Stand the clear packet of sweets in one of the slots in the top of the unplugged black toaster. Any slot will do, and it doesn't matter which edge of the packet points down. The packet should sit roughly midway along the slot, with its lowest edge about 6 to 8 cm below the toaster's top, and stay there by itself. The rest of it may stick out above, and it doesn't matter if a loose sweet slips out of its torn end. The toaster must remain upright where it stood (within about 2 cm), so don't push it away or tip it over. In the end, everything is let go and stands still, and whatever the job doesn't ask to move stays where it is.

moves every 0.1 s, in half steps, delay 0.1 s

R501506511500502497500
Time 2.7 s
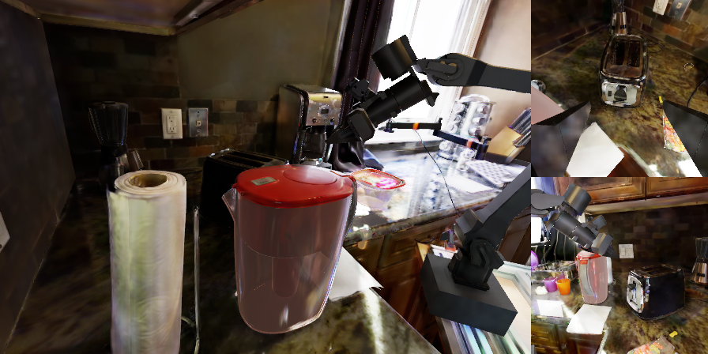C522 R540533404429564528535498594086

R508526542499510489500
R521550580494518478500
R541570610491526470500
R560584625483530467500
R577588626479530466500
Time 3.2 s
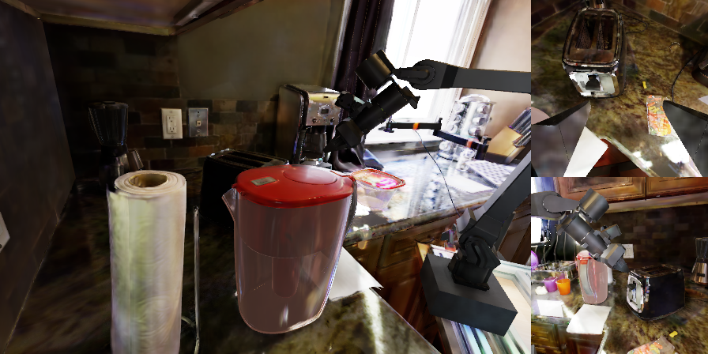C522 R546544421445576533548496588086

R590584616478530470500
R590574596478526476500
R577560570481522482500
R548534540487514490500
R521514516494506498500
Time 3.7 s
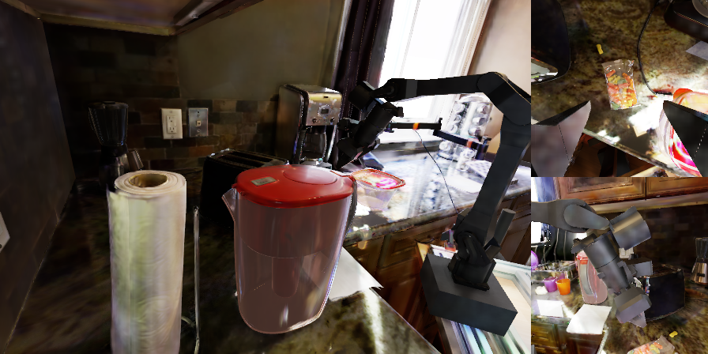C522 R567562445470591527566499575086

R504500505
hold
hold
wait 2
R496508502498498496500
R487528507496490489500
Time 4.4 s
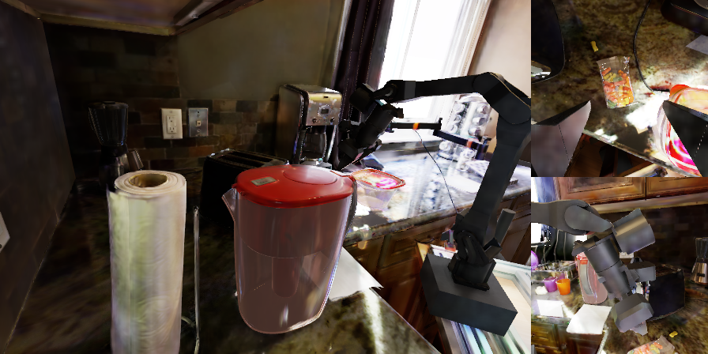C522 R568563446471592526567500574086

R475554516492480481500
R464578520487472475500
R461594518482468471500
R465602513482468471500
R468600505482468474500
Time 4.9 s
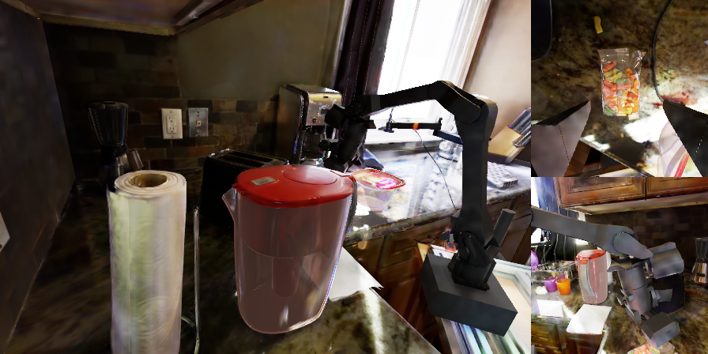C522 R560581450485598511550498587086

R476584504486474479500
R484552501491482488500
R494520501496492495500
hold
hold
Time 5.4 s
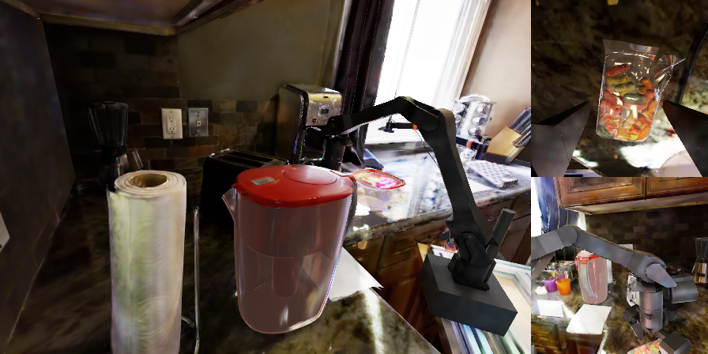C522 R556595450497600500535501594086

hold
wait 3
R507508501502502501500
R513516500
R511522499500504500500
R504520498
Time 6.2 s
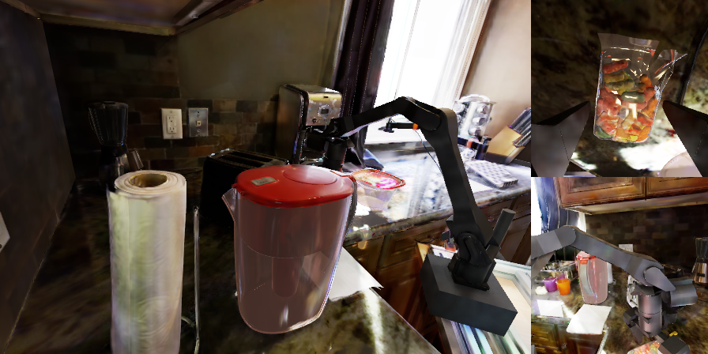C522 R558597450496600501536501593086

R503518500
R500514500
R498508499500498500495
R500504500500500500495
R500502497498500499494
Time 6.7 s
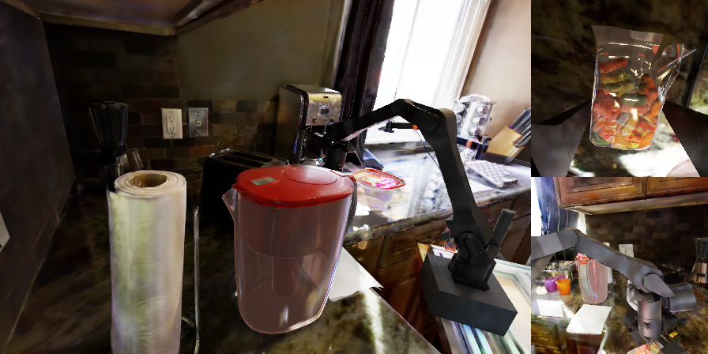C522 R558600450496600501537501593082

R501502498498500499495
hold
hold
R488502496505500514507
R475500493512500527500
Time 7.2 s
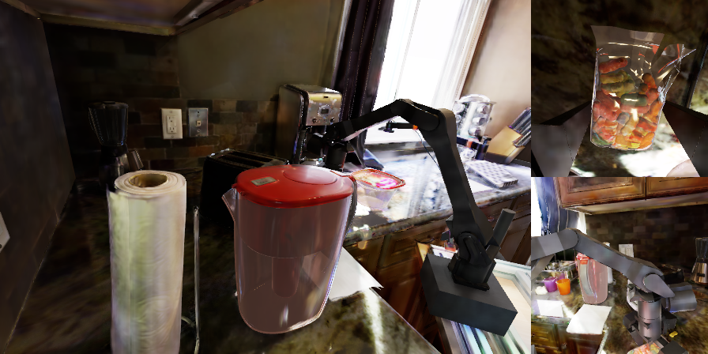C522 R558600450495600501537501593080

R471500492514500534500
R472500491513500535500
R478500493511502534500
R479500494513502533500
R478498496514504534500
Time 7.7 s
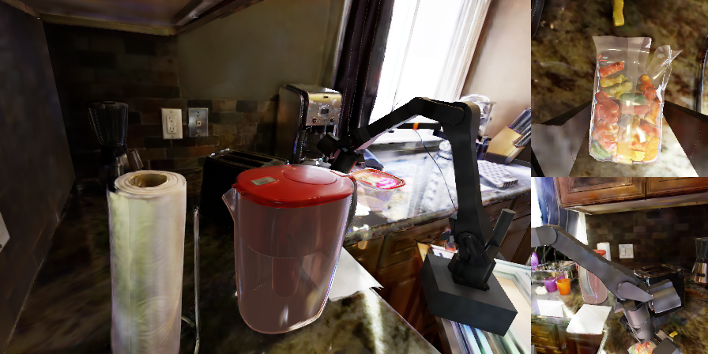C522 R552601449468594513538500593079

R479500494514504534500
R482500494514504534500
R485498496514504534500
R485498496514506534500
R485498493514506534500
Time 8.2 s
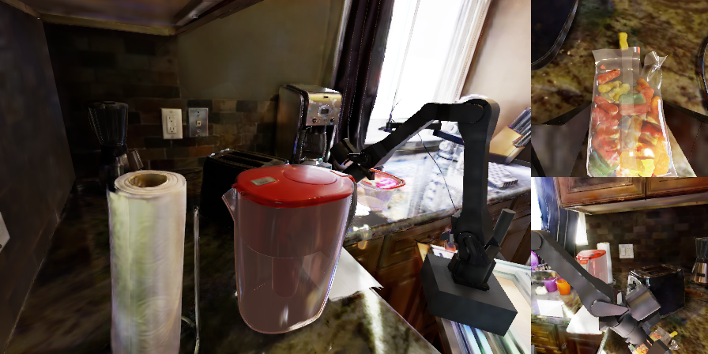C522 R547601448443578526542500591078

R484498495515506532500
R485498496515504532500
R485498496515506532500
R486496495515506532500
R488496496517506531500
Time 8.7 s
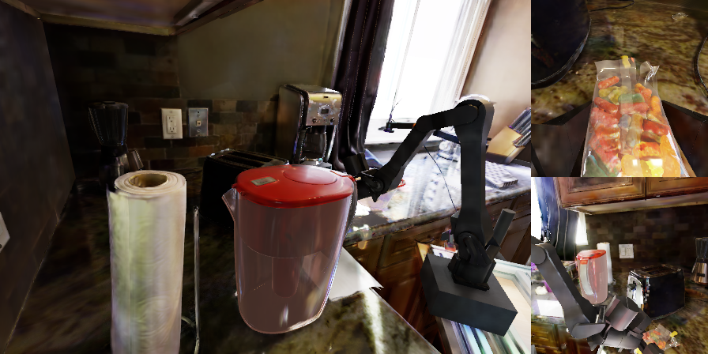C522 R544600447426555539547500588078

R488498496518506532500
R499498494511504519514
R512498491502502507500
R516500492
R513498493502500501495
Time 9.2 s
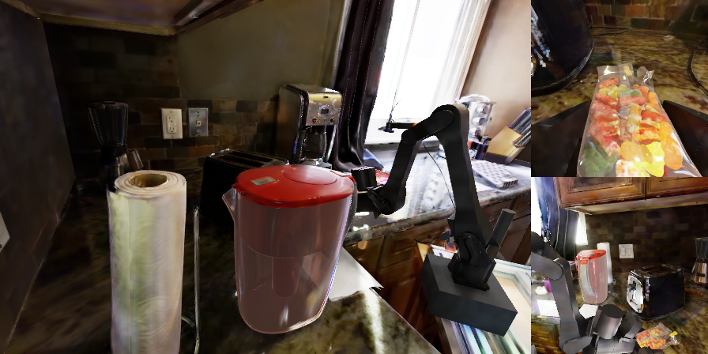C522 R543600445420538546550501587086

R512500494502498501495
R512498494
R511500493
R505498496
hold
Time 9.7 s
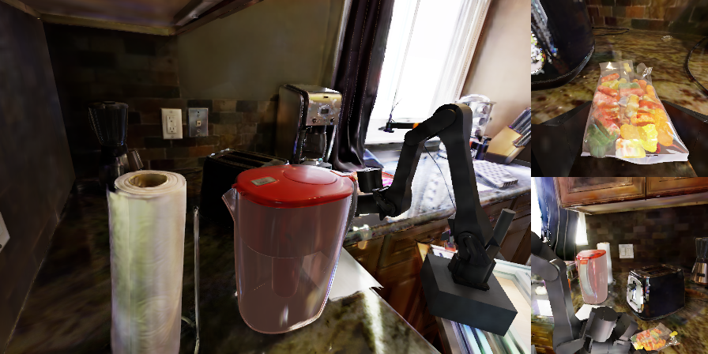C522 R546600443419537546549501587080

R499498502500500500495
R499498502500502500495
R499498502500500500490
R502500501500500500490
R500500500500500500490
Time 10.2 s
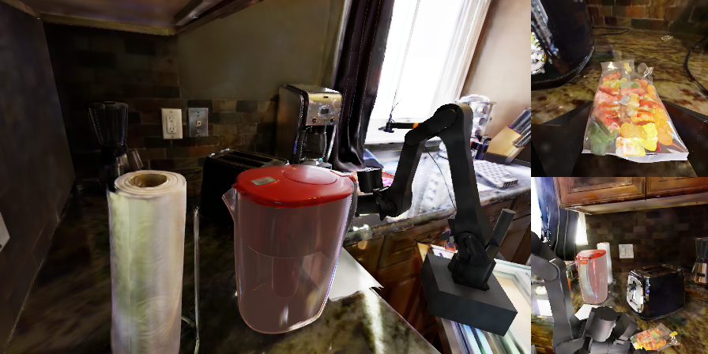C522 R546600443419538546550501587076

R498500499500500500490
R500498500500500500495
R500498503500500500495
R500488497500500500495
R501478496500500500505
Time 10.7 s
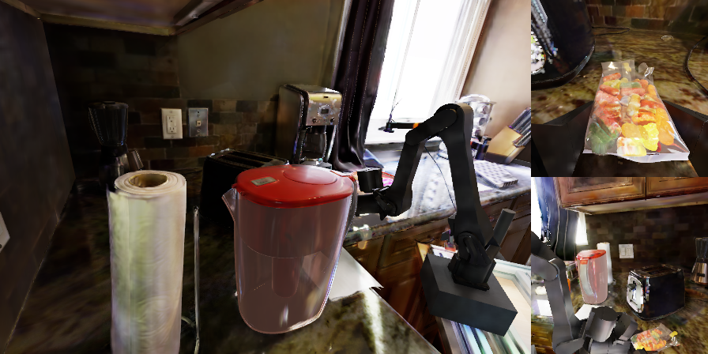C522 R546600443419538546550501587075

R501470496
R501478496
R500488497
hold
hold
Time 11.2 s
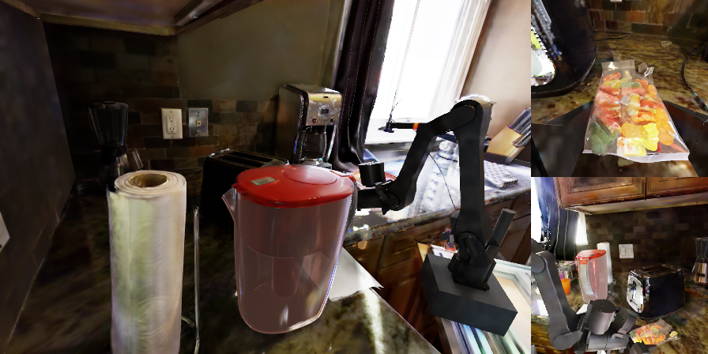C522 R546595443419538546549500587075

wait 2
R499498502
R496494502494500501500
R488486503492500501500
R479478507486502505500
R475470509484502505500
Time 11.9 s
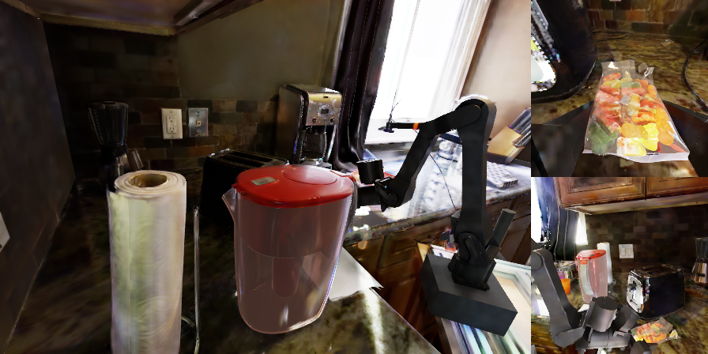C522 R545594443419539544550504587075

R472458506479502507500
R472450504477504507500
R470442499475504509500
R472434496474504508500
R476428489471504508500
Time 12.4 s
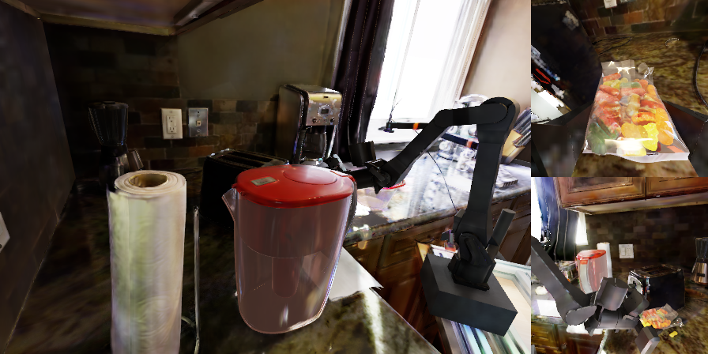C522 R538582444418542540552523582075

R479420484469504507500
R484416478469506507500
R492412471471506505500
R499414466471506505500
R505414464472506506500
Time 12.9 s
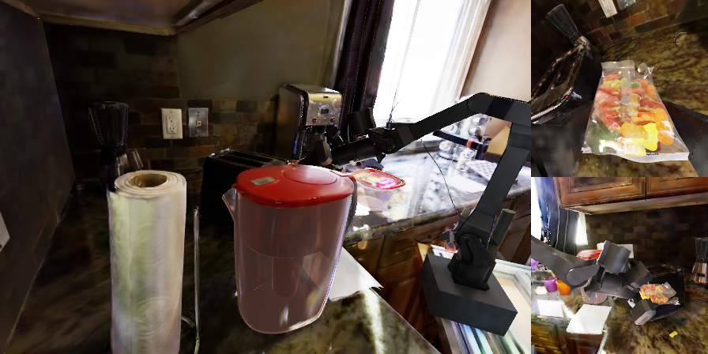C522 R534562439418547532554546570075

R510420457474506505500
R516426457475506503500
R518434458478504503500
R519444462482504504500
R517456468485504503500
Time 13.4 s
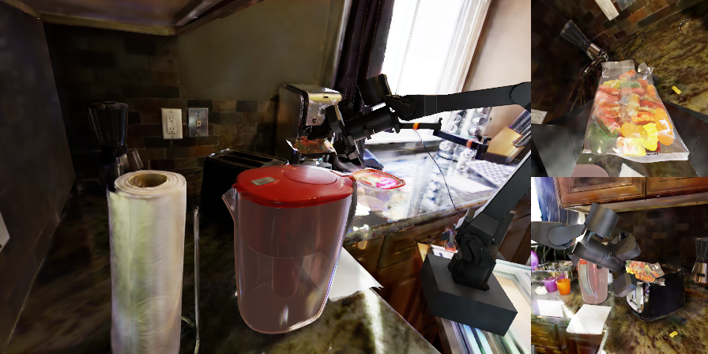C522 R537544429418551527556561556075

R512468474489502501500
R508480486494502501500
R505492494
R501496498
hold
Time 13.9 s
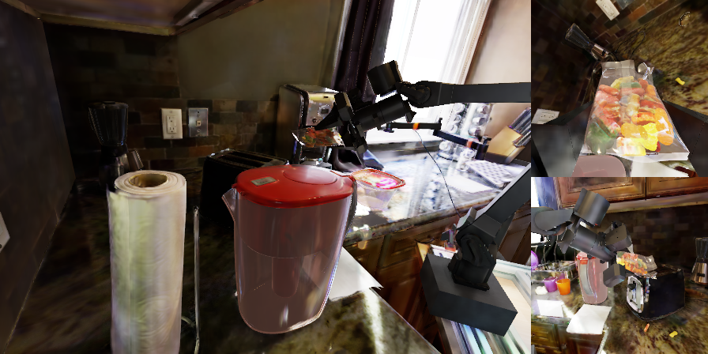C522 R540538424418551525556565551075

hold
hold
hold
R497496500497500500500
R487490500489502501500
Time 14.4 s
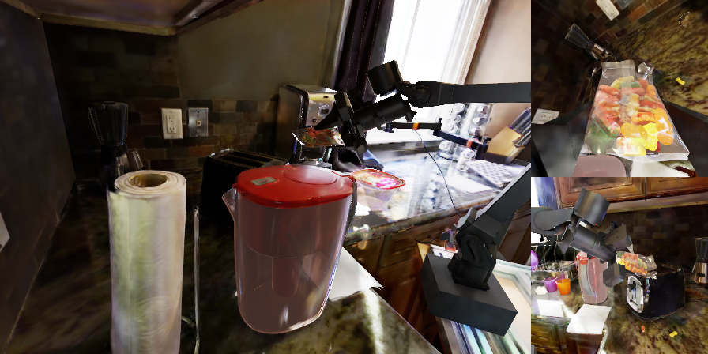C522 R540538424418551525556566550075

R471486498480502502500
R457478500473506502500
R447472497466508501500
R438472492459510501500
R432474490453512499500
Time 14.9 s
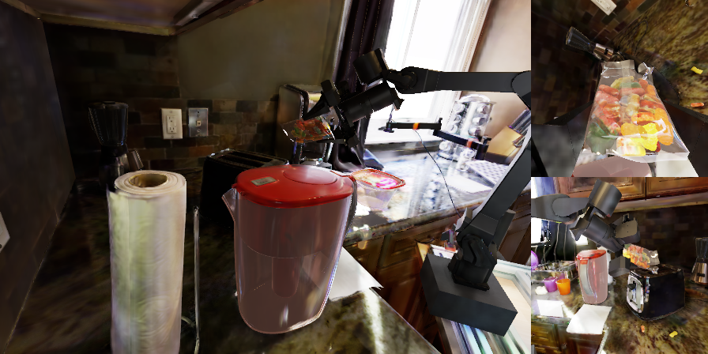C522 R530533424418555518557575532075

R427478486451512498500
R426480481451514498500
R429488480452514496500
R433494476455514493500
R438500475458514492500
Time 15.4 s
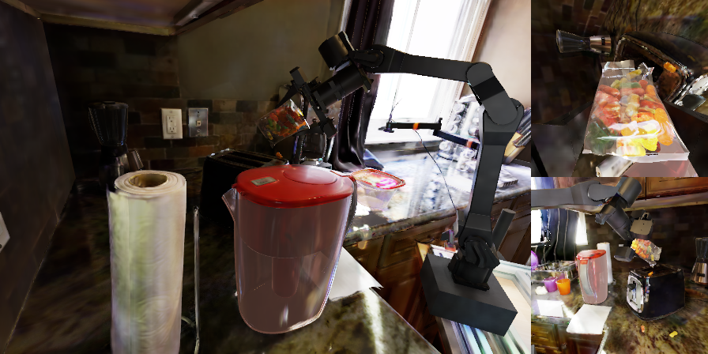C522 R512529419421561504561579493075

R447502474462512493500
R457504477471510495500
R469504484479508494500
R483502489488506496500
R494502495494502498500
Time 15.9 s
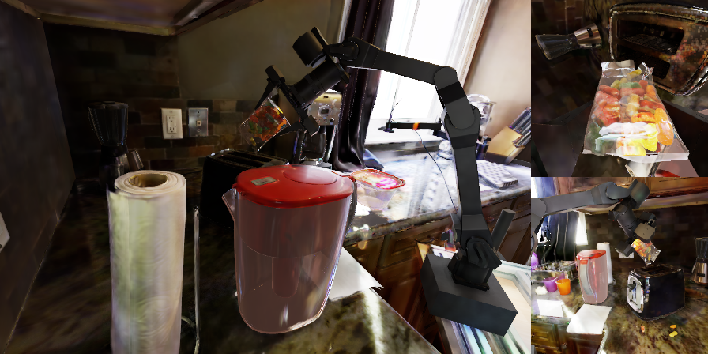C522 R501529414424565496563571467075

hold
hold
hold
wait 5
R493514502500500497500
R489522501498500496500
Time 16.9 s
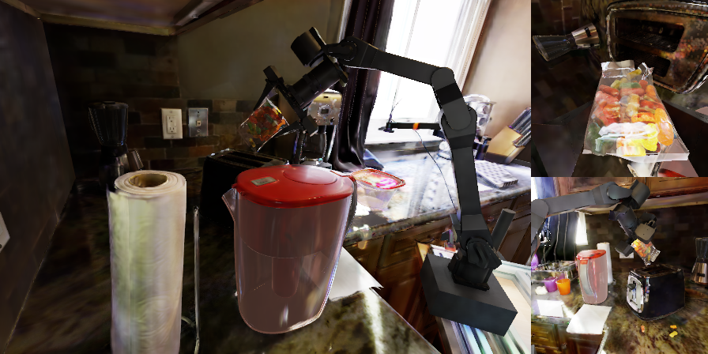C522 R501529414425566495563569465075

R486528502
R486528505498500496500
R488526506496500495500
R488522506
R489520504498500496500
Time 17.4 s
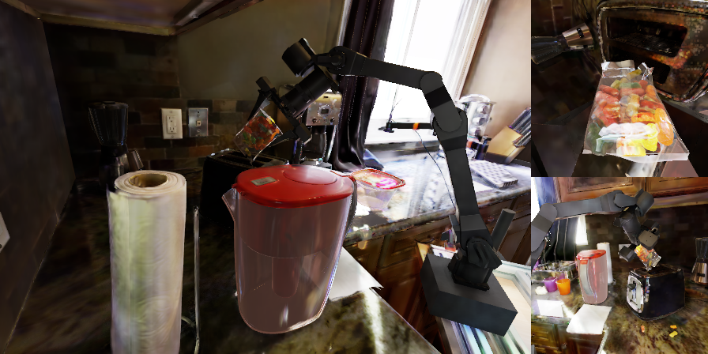C522 R498536414427568493566566464075

R494510501
R494512501
R493512502498500499500
R492518504498500496500
R493512502
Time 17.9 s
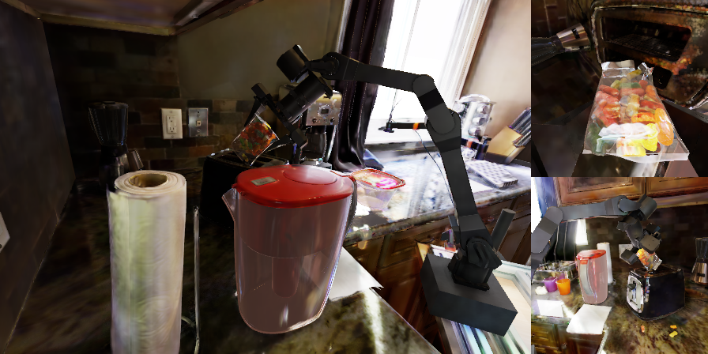C522 R496540415429570492567565464075

R494512501
R494512501500500497500
R495510504
R496508505497500498500
R498510503
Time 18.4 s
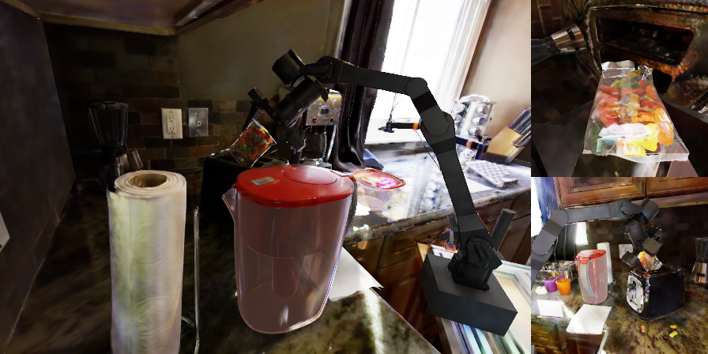C522 R495543416430571492569563463075

R496508502
R496508502
R496508502500500497500
R496508502
R494508501
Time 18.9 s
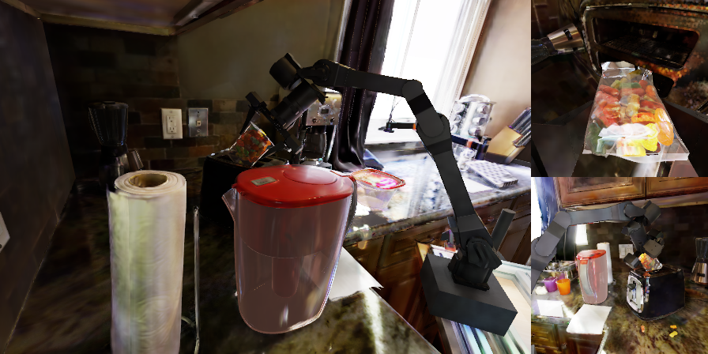C522 R494545416431572491569562463075

R496508502
R496510502498500499500
R498512503
R499506502
hold
